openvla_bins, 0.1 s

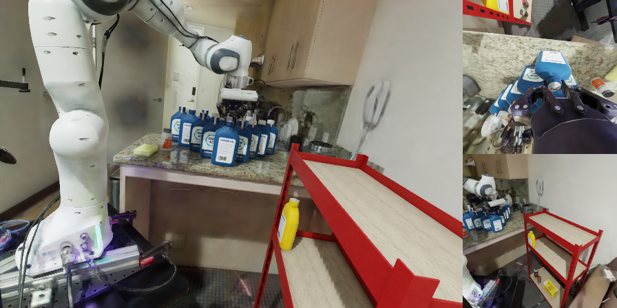R -8 -136 1006, -12 82 56, -99 -5 -14, 37. Camera 342, 15 -95 -27

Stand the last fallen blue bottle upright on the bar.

128 128 128 128 128 128 0
